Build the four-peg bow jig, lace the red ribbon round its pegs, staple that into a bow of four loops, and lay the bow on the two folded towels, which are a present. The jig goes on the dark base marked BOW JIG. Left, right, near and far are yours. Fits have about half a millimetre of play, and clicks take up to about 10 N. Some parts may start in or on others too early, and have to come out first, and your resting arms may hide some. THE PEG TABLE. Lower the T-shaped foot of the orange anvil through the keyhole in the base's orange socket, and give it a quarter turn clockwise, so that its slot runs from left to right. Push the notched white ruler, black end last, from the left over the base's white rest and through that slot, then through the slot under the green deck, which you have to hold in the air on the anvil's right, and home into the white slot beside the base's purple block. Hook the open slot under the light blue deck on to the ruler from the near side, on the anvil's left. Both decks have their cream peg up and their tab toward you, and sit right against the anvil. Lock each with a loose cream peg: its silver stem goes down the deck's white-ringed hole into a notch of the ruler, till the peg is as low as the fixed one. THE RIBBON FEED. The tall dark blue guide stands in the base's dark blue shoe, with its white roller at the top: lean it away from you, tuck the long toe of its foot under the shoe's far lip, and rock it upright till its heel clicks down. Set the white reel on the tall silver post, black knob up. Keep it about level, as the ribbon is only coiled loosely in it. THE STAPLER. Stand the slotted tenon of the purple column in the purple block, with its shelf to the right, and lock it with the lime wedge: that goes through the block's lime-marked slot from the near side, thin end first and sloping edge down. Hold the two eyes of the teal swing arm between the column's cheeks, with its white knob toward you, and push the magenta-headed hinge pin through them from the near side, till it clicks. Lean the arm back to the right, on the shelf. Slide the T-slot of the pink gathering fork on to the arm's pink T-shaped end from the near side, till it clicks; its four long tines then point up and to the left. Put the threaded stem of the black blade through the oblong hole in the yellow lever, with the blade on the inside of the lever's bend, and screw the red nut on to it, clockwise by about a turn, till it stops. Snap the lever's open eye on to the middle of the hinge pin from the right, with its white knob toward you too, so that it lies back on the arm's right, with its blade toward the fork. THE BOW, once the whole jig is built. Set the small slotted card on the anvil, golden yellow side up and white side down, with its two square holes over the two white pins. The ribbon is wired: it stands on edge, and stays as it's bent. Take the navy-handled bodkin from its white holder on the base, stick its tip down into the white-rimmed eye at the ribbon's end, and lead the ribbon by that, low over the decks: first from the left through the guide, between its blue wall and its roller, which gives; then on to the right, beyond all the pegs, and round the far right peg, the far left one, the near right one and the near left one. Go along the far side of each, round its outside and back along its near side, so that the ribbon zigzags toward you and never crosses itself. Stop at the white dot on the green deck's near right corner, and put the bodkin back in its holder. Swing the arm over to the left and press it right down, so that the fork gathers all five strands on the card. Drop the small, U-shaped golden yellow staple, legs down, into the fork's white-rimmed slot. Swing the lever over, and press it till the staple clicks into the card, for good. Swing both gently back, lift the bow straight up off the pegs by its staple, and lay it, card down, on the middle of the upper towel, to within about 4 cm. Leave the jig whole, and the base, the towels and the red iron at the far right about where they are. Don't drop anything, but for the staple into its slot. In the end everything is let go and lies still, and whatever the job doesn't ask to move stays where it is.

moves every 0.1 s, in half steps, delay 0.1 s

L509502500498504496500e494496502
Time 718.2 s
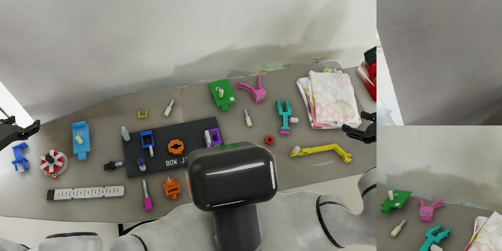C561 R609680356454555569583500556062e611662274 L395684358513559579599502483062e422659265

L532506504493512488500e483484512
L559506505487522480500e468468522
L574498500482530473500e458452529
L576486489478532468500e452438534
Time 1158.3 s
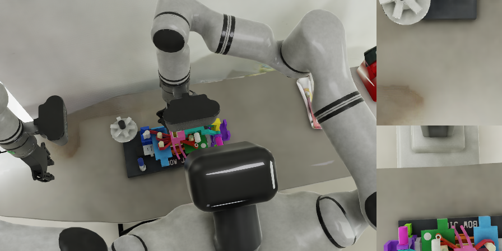C561 R496671345500600500402500478014e547596340 L418686323500600500522500402032e408584275

R486520497
R483522496
R483522496
R483524496
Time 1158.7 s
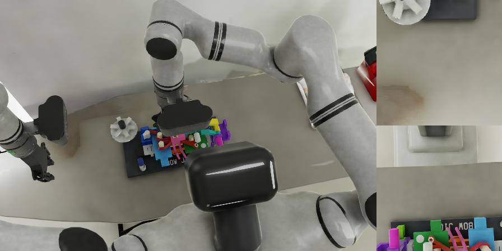C561 R492675345500600500402500478014e545598339 L418686323500600500522500402032e408584275

R489516496
R492514497
R490516498
R488520498
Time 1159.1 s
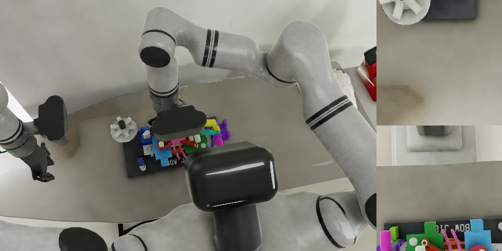C561 R490678344500600500403500478014e542599339 L418686323500600500522500402032e408584275

R490516498
R493512499
R495512498
R495512498
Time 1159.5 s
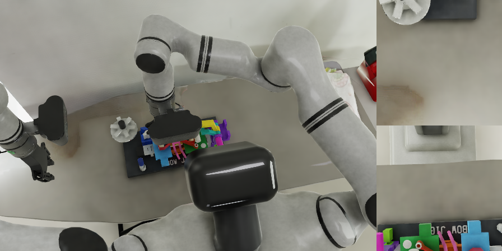C561 R489681344500600500403500478014e540601338 L418686323500600500522500402032e408584275

R496512500
R498508501
R498508501
R498510501
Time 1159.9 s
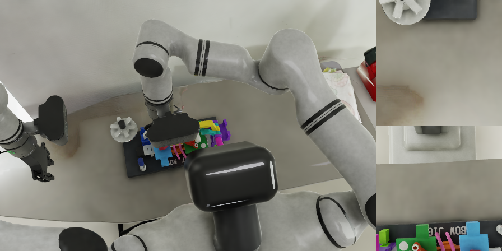C561 R487684343500600500403500477014e540602337 L418686323500600500522500402032e408584275

R498510501
R498508501
R498510501
R498510501
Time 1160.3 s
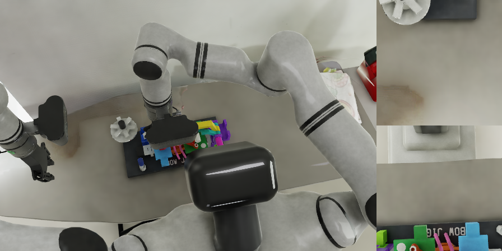C561 R487685343500600500403500477014e539603337 L418686323500600500522500402032e408584275

R500506500
R500506500
R498508501
R498510501
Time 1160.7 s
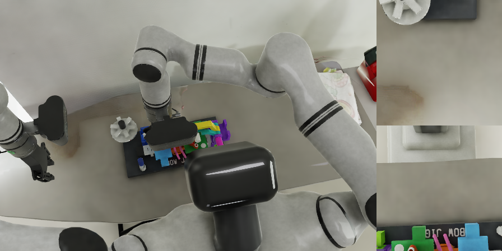C561 R487687343500600500403500477014e539604337 L418686323500600500522500402032e408584275

R498510501
R498512501
R498512501
R500506500
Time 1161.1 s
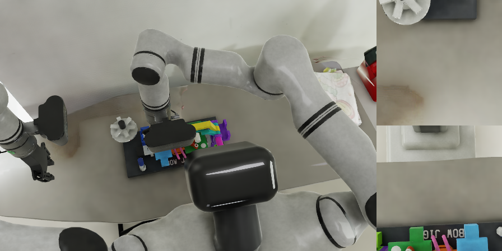C561 R486688343500600500403500477014e538605337 L418686323500600500522500402032e408584275

R500504500
R500504500
R500504500
R501504502
R501504502
R500504500
R500504500
R501504502
R501504502
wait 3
R503494501
R507482501
R511474504
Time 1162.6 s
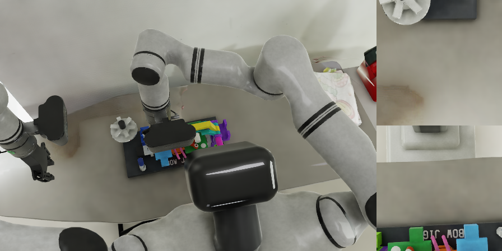C561 R486688343500600500403500477014e538605337 L418686323500600500522500402032e408584275

R511470504
R511470504
R511472504
R513472505
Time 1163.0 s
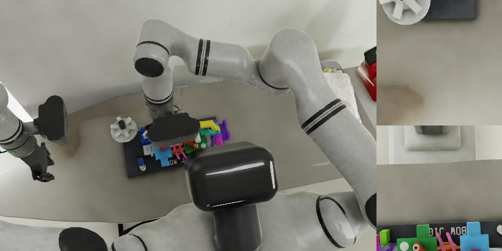C561 R488683343500600500403500477014e540602338 L418686323500600500522500402032e408584275

R515472504
R516472506
R516474506
R516474506
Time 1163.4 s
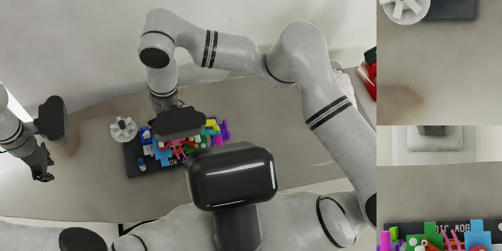C561 R491678344500600500403500477014e543599339 L418686323500600500522500402032e408584275

R518476505
R520476506
R520476506
R520476506
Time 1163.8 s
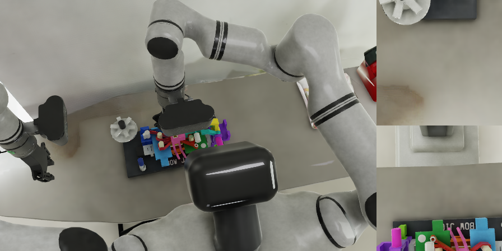C561 R494673345500600500403500477014e546597340 L418686323500600500522500402032e408584275

R522476506
R523478508
R524480509
R525480507
